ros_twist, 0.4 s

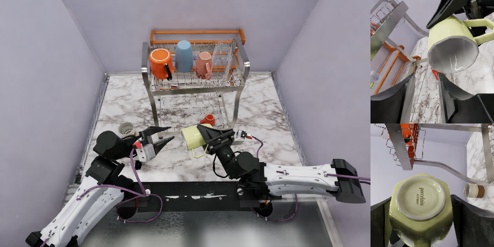R 177 -27 284, 91 40 6, 9 -6 -99, 75. L 158 94 306, 27 -96 7, -78 -26 -57, 36. Camera -113 42 855, 49 -1 -87, -1 -100 0

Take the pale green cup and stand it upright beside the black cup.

right_twist: {linear: {x: 0.000, y: -0.001, z: -0.002}, angular: {x: 0.00, y: 0.00, z: 0.00}}
right_gripper: {position: 0.034}
left_twist: {linear: {x: -0.001, y: -0.002, z: 0.002}, angular: {x: 0.00, y: -0.01, z: -0.01}}
left_gripper: {position: 0.036}
